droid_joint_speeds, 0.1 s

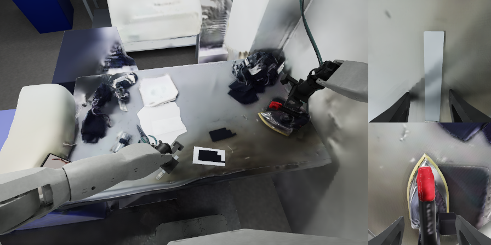R joints -63 -65 92 71 -37 -32 43, 597 -511 190, 14 15 -98, 75 -67 1, 58. L joints 47 37 -99 -88 80 51 -24, 422 93 13, 4 -3 -100, -74 -67 -1, 43. Torso joints -81. Base. Head -8 61. Camera 170 50 886, 48 -7 -88, -14 -99 0

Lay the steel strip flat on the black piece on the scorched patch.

[0.00, 0.00, 0.00, 0.00, 0.00, 0.00, 0.00, 0.34, -0.02, -0.03, -0.05, 0.10, -0.11, -0.09, 0.12, 0.50, 0.000, 0.000, 0.000, 0.01, 0.00, 0.00]
